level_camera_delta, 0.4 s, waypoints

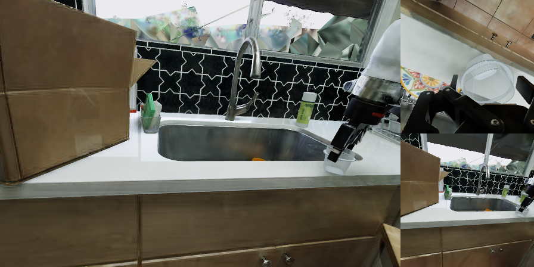R 404 199 487, -9 99 11, -81 -1 -59, 88. Camera 489, 3 32 95, 100 -10 0

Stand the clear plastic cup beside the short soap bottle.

R500501500500499500496
